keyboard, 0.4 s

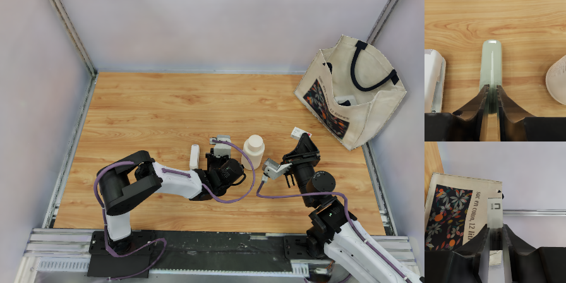R 266 735 437, -20 1 98, 0 -100 1, 15. L 20 903 462, 6 40 92, 100 0 -7, 8. Camera 970, -1 86 50, 100 1 0

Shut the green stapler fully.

R> x3 L> x1
